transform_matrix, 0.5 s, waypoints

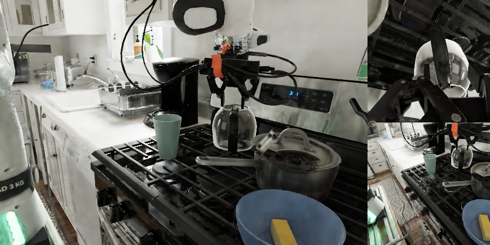R 566 -113 216, 34 24 -91, -51 86 4, 55. Camera -10 -605 379, 60 75 -28, 78 -63 0
matrix: -0.790 -0.511 0.340 0.566 -0.451 0.859 0.244 -0.113 -0.416 0.040 -0.908 0.216; gripper: 0.055

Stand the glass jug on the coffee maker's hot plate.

matrix: -0.699 -0.642 0.316 0.588 -0.580 0.767 0.276 -0.100 -0.419 0.009 -0.908 0.210; gripper: 0.054
